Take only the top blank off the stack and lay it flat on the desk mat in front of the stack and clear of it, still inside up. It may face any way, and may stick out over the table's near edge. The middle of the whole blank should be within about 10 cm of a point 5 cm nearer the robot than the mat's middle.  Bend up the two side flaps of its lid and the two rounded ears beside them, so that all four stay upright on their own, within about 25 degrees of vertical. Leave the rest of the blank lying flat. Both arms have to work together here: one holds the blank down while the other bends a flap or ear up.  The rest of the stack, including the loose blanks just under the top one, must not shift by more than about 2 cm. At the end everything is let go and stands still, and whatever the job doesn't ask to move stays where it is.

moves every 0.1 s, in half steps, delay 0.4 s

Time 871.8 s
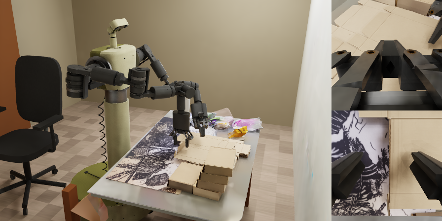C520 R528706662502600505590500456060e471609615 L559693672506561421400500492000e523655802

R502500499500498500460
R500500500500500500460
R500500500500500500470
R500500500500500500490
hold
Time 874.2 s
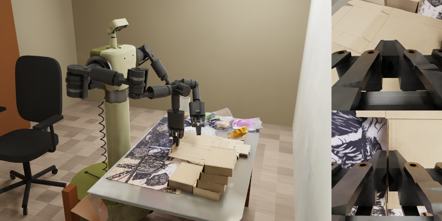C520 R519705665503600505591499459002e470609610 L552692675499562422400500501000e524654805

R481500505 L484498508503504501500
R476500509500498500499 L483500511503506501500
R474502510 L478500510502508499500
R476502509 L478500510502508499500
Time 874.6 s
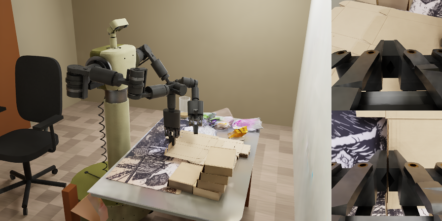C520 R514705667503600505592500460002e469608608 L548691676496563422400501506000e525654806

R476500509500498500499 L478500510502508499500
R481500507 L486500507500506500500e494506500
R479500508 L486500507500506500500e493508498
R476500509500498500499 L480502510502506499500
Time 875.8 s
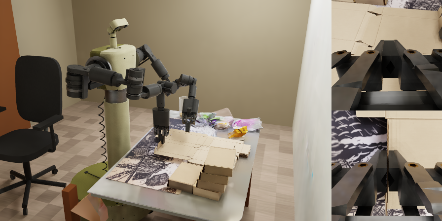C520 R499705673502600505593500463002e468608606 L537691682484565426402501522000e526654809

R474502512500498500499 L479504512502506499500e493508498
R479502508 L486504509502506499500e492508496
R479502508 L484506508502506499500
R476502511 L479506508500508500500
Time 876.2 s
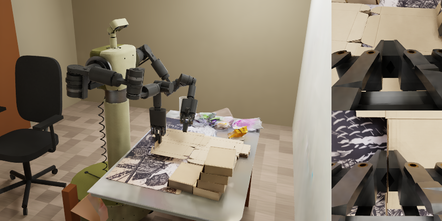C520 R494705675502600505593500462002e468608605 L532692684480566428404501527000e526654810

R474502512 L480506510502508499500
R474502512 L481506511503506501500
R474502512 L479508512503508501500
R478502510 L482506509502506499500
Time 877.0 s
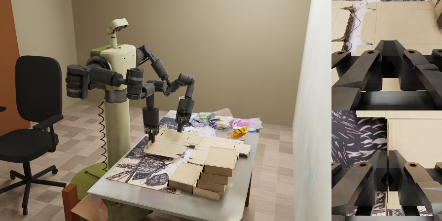C520 R484706679502600505593500463002e468609607 L524694688473568432407501537000e525655811

R476504511 L478510510503508501500
R480504510 L482508509503506501500
R478504510 L486506507502504499500
R474504512 L486508507502506499500
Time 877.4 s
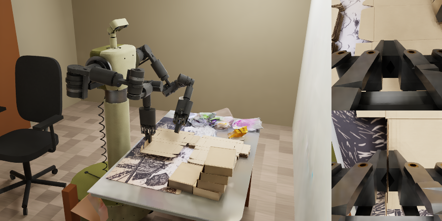C520 R479707681502600505593500463002e469609608 L520696691470569434409501542000e524656811

R474506512 L486508507500506500500
R476506509 L486508507500504500500e490510497
R474504510 L486508507502506499500e490510495
R484502508 L489504504
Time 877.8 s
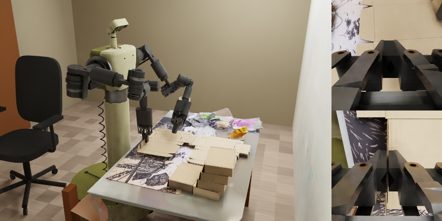C520 R474708683502600505593500463002e469610610 L517697692467570436411501546000e523657811

R484504508
R477508508
R476508509
R487506505
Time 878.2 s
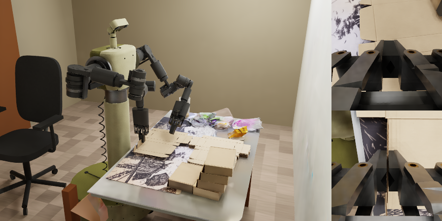C520 R469709685502600505593500463002e470611612 L514699694465570438413500550000e522658810

R492508503
R495512504
R496510501
R498506501
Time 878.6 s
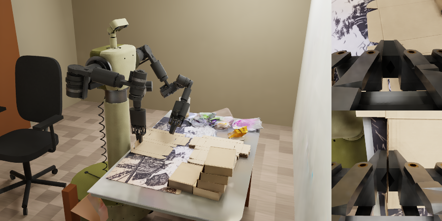C520 R465710687502600505593500463002e470613613 L514699694465570438413500550000e522658810

hold
hold
R500500500500500500518
R500500500500500500518
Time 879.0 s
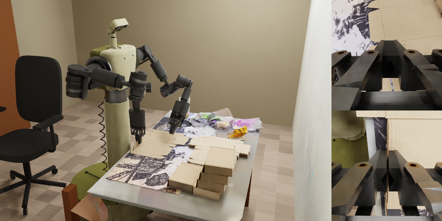C520 R464712687502600505593500463002e470614614 L514699694465570438413500550000e522658810

R500502500500500500516
R500500500500500500505
hold
hold
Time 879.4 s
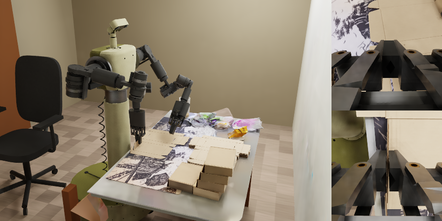C520 R464712687502600505593500463015e470614614 L514699694465570438413500550000e522658810

hold
R500492500500500500540
R500486500500500500540
R500486500500500500532 Le492508496
R500488500500500500513 Le492508496
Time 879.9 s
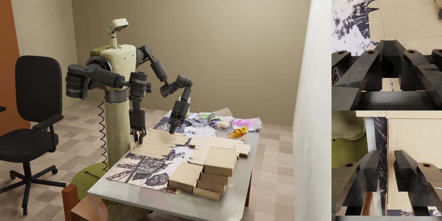C520 R464712687502600505593500463018e470614614 L514699694465570438413500550000e522659810

R500488500
R500488500
R500490500
R500490500
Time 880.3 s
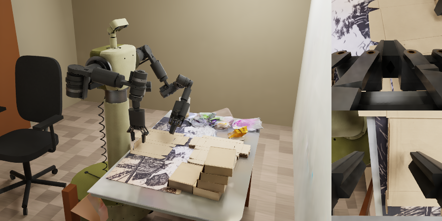C520 R464710687502600504593500464059e470612614 L514699694465570438413500550000e521659810

R502490499
R500492500
R500494500
R500494500
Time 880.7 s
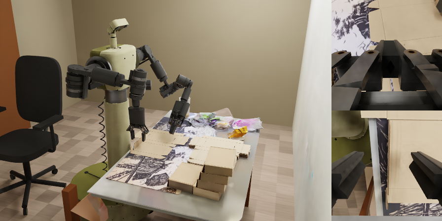C520 R464708687502600504593500464059e471611614 L514699694465570438413500550000e521659810

R500494500
R500494500
R500496500
R500496500
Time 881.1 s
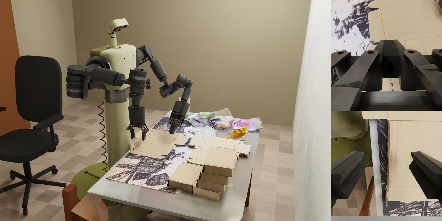C520 R464706687502600504593500464059e471610614 L514699694465570438413500550000e521659810

R500494500
R500494500
R500496500
R500496500
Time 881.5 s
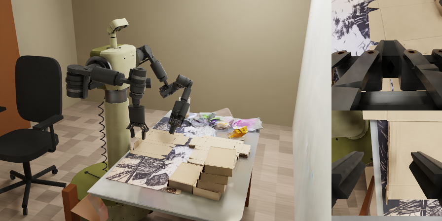C520 R464705687502600504593500464059e471609614 L514699694465570438413500550000e521659810

R500494500e502486499
R499494498e502484499
R500496500
hold
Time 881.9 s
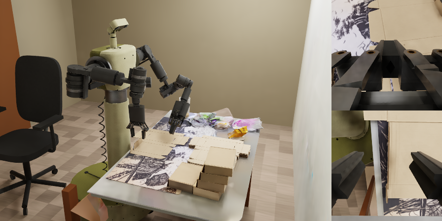C520 R464704687502600504593500464059e471608614 L514699694465570438413500550000e521659810

hold
hold
hold
R511500500500506500500e499502496
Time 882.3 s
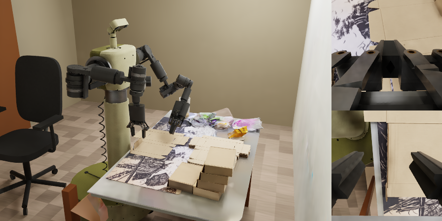C520 R464703687502600505593500463059e471607614 L514699694465570438413500550000e521659810

R540502498502526499500e497508491
R574504494504552499500e493516481
R604508483506574498500e489522476
R621514464504588499500e488526474
R627518440502596499500e486530473
R621524419503600501500e483532472
R609530402501600502500e483530470
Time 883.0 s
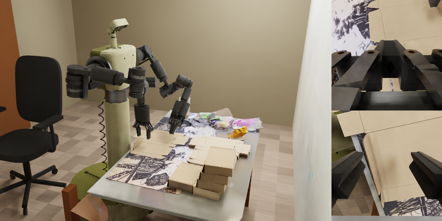C520 R479704685505600506574500433059e470610611 L514699694465570438413500550000e521659810

R586532393500594504500e485526476
R561530401498580505500e485524478
R538526418497560503500e488518485
R518516451499534503500e492510490
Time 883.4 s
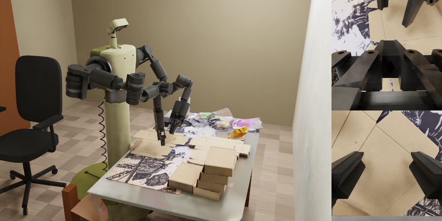C520 R505709669508600502508502400059e467616605 L514699694465570438413500550000e521659810

R508506480501512502500e496504495
hold
hold
hold
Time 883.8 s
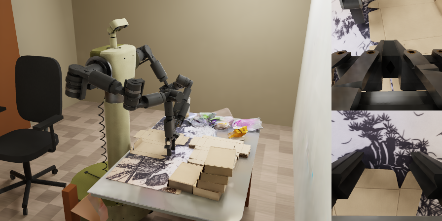C520 R514714652505600498463500407059e464619602 L514699694465570438413500550000e521659810

hold
L492508495e492508496
L464528477501498502500e470526481
L428548454499496503500e441548467
L399554435497496503500e413560455
L384542423495494504500e398560448
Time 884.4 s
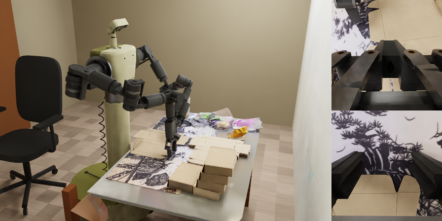C520 R515714652505600498462500407059e464620601 L513700693465570438413500550000e518661808

L383522420492490503500e389552449
L396504426491490503500e394540456
L423492443491492503500e415526467
L454490462492494503500e446514480
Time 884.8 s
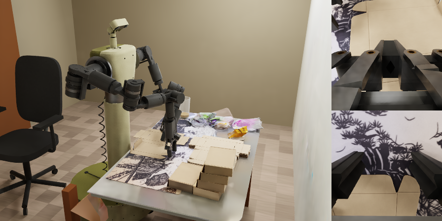C520 R515714652505600498462500407059e464620601 L494710681466569436411499546000e504670801

L482494485e480504492
L497498497
hold
hold
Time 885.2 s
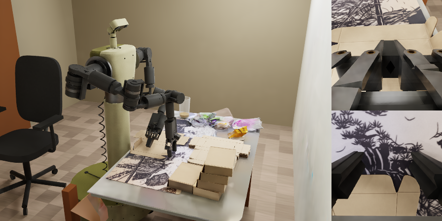C520 R515714652505600498462500407059e464620601 L477709669468564430409499541000e488677793

hold
R496504501 L499504496
R494506502 L497508491
R497506503 L498508490
R497504503 L499508492
R496504501 L499506492
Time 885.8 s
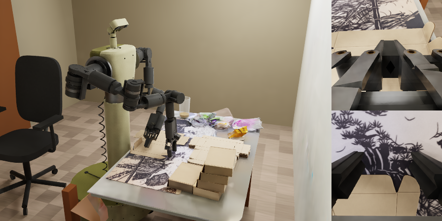C520 R514714652505600498462500407059e464620601 L477709668468564430409499541000e486677793

R496504501 L499504492
R497504503498500501500 L498504494
R499504503 L499504496
R499504503 L499506498
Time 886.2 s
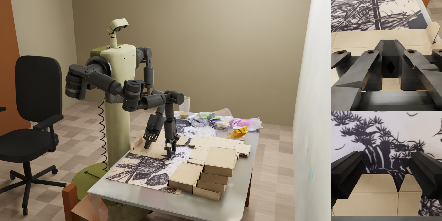C520 R514715653505600499462501407059e464620601 L477711666468564430409499540000e485677792

R498504501 L500506500
R496502501 L501504502
R496502501 L501504502
R498502501 L501504502
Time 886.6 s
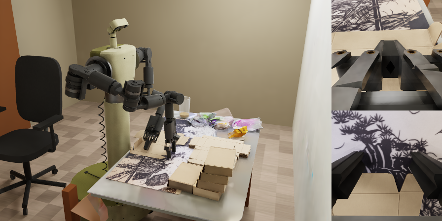C520 R514716653505600498462500407059e464621602 L476712665468564430409499540000e485677791

R498504501 L501506502
L501506502
R498502501 L501504502
R499502503 L501504502
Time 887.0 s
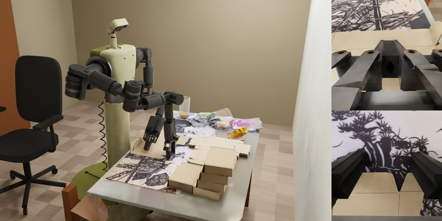C520 R513716653504600498462500407059e464621602 L477713665469563429409500541000e485677791

R499504503 L501504502
R498504501 L501506502
R498502501 L501506502
R498502501 L501504502
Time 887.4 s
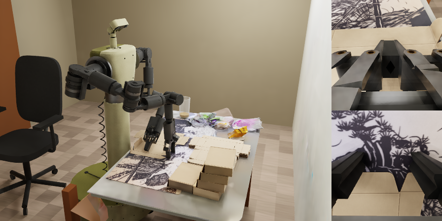C520 R513717654504600498462500407059e464621602 L477713666469564429409500540000e485677792

L501504502
hold
hold
hold
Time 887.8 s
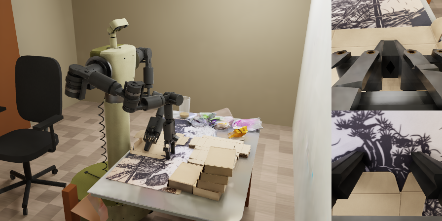C520 R512717654504600498462500407059e464622602 L477714665469563429409500540000e485677792

hold
R496506500
R491510499498500501500
R486506503
R483502506
R487498505
R491496503
R494490500
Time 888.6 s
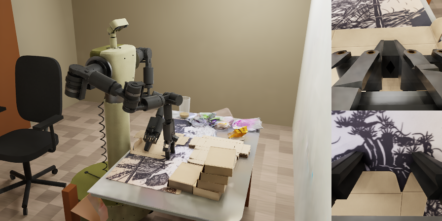C520 R512718654506600497463499407061e464622602 L477714665468563429409500540000e485677792

R494486500
R492482503
R491480503
R504488499
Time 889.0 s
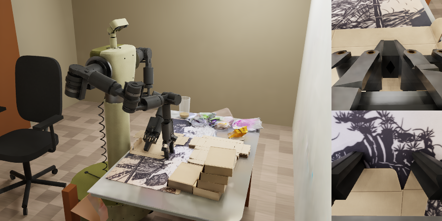C520 R510717655506600497462499408061e464622602 L476713665468562429409500541000e485677792

R519498493
R513502495
R504512500
R504522499
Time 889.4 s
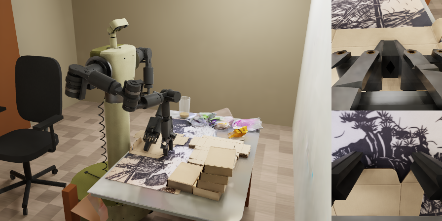C520 R509714655505600497462499408061e464620601 L476714665468562429409500541000e485677792

R492512503
R484500508
R486488507
R489480504
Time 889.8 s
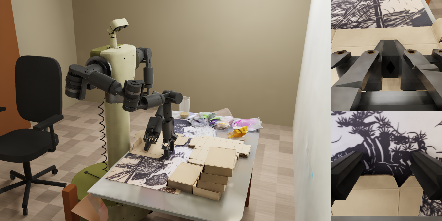C520 R511716654504600497462499408061e464621602 L476714665468562429409500541000e485677792

R489480504
R489484504
R485488506
R485492506
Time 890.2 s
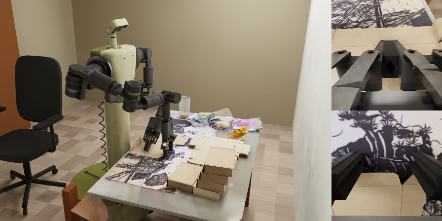C520 R509714656505600497462499408061e464621601 L476714665468562429409500541000e485677792

R481494507
R479496508500498500500
R487498505
R496500501
